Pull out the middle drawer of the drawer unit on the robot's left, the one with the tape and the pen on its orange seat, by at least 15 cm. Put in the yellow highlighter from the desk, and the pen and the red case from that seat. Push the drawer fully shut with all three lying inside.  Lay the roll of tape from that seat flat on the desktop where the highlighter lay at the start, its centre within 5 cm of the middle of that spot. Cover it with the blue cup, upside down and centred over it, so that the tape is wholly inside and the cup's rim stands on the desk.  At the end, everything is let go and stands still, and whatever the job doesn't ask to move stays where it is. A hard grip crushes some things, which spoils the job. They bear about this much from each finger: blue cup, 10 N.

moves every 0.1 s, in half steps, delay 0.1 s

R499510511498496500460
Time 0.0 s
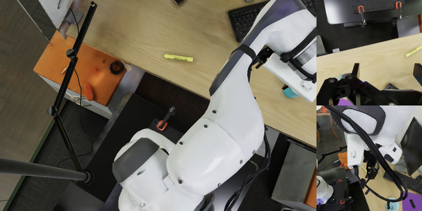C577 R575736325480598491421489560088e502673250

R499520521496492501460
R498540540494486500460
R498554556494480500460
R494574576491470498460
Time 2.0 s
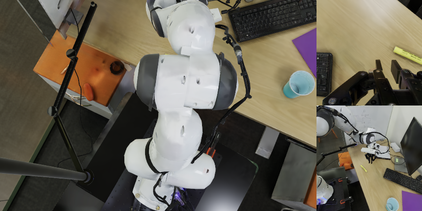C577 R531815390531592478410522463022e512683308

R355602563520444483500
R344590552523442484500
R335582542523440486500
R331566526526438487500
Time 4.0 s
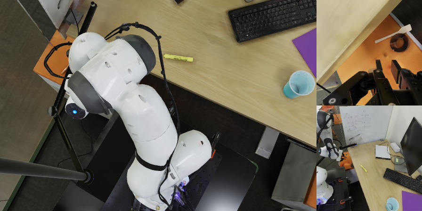C577 R437856365504574567548557433022e471699315

R458574432493426481500
R457576437488426476500
R458578438483424473500
R454588441475430475500
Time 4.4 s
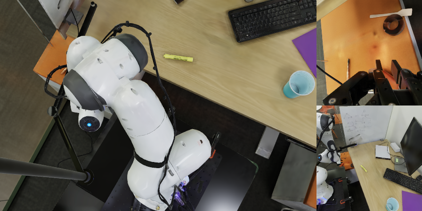C577 R433868354489579561575547453022e467705319

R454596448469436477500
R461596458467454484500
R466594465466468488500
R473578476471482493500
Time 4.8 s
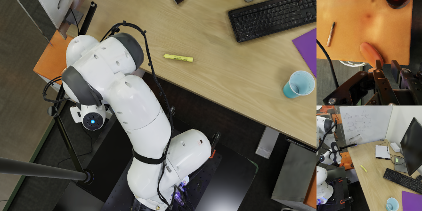C577 R428880345483588544588533467022e464713323

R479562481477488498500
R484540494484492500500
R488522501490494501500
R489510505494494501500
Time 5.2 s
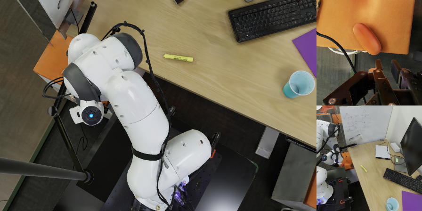C577 R426887342484592535590529467022e463720327

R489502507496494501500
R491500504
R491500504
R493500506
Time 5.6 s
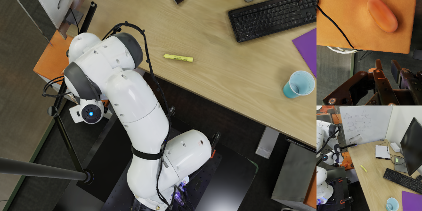C577 R425888342483593534590528467022e463721328

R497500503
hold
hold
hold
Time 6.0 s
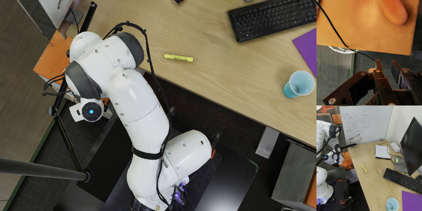C577 R425888343482593533591528468022e464722328

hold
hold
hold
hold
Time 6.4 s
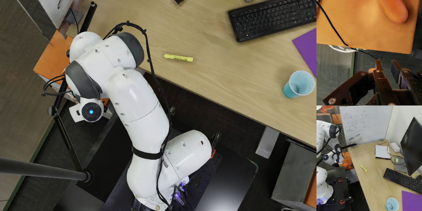C577 R425888342482593533591528469022e464722328

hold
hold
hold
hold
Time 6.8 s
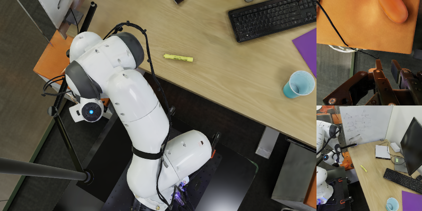C577 R425888342482593533591528468022e464723329

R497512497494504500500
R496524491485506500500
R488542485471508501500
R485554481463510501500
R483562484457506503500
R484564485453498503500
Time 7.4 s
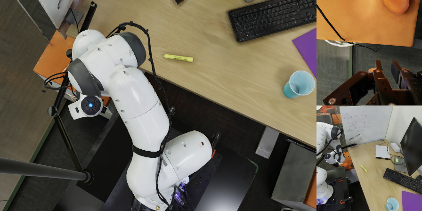C577 R423892339481596519589524462022e465728332

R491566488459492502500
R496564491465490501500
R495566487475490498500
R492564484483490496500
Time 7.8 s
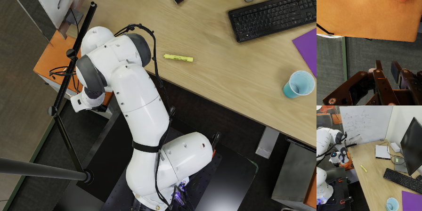C577 R423898338480598501591519462022e467738336

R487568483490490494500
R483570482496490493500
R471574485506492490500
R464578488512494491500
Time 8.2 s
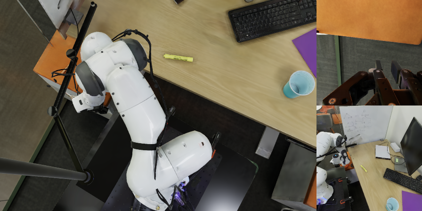C577 R422908335482598495593515466022e462750334

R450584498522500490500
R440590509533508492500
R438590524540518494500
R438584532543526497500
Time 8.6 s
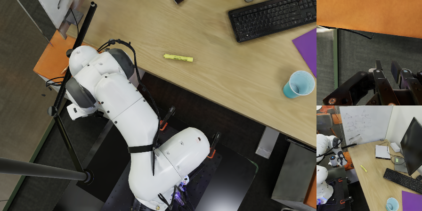C577 R414919334486599507593516467022e454758328

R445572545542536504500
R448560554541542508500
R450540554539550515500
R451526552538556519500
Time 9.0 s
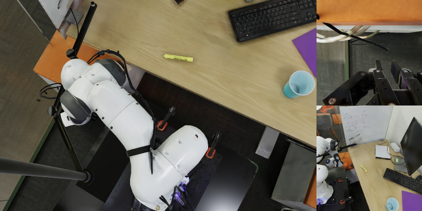C577 R406928340486595529586526457022e449764323

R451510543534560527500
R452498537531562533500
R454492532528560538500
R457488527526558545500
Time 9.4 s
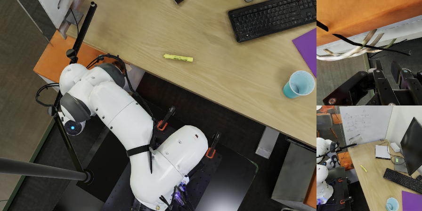C577 R399929346485586548566545440022e448767321

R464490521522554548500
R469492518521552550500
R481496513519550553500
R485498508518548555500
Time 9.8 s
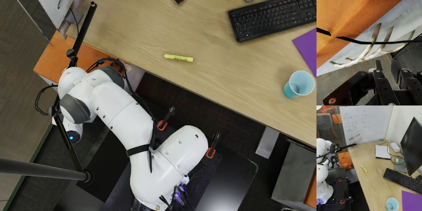C577 R393927349479576561537564433022e448770320

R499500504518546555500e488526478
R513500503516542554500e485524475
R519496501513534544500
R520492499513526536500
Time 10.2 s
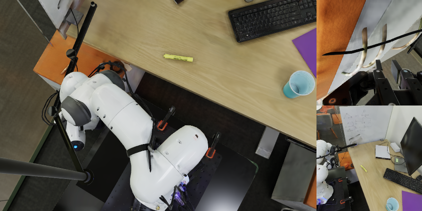C577 R393928350476566571504574432022e448774318

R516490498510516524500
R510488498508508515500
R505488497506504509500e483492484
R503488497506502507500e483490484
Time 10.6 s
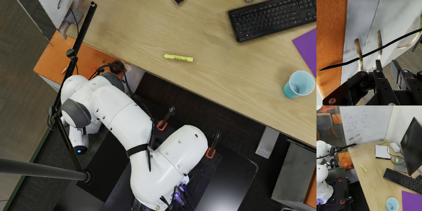C577 R395928351476563574494575434022e447775317

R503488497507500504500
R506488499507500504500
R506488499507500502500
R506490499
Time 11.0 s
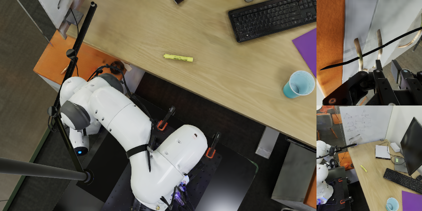C577 R395928350474561575492576436022e446775316

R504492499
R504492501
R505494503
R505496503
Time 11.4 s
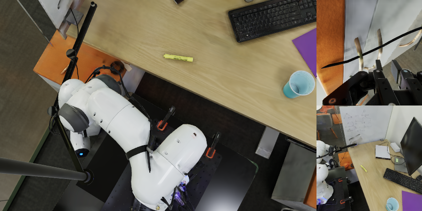C577 R395927350474560576492577437022e445775315

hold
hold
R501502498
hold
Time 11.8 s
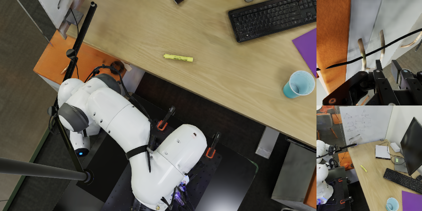C577 R395926350474560576492577437022e445774315

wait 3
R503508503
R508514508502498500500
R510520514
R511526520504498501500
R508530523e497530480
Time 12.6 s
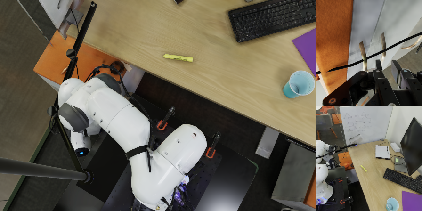C577 R397927352475559576492578437022e445774315

R502532524e496536476
R495532522
R492532517
R492530510
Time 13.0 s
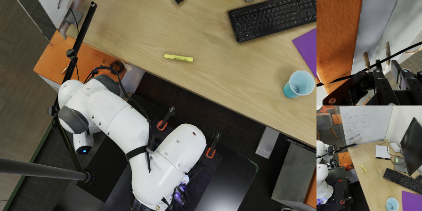C577 R398928355474558578493579439022e444775314

R493528506
R495526503499500502477
R494526501499500502477
R494522501500500502480
